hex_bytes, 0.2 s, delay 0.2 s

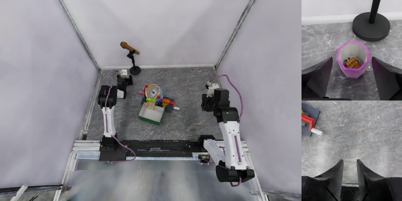R 301 733 382, -4 70 71, 100 -1 6, 27. L -260 925 773, 5 17 98, 100 3 -5, 73. Camera 971, -4 87 50, 100 5 0

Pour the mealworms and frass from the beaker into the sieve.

800800800800800800AE48027FA8048048007F720E
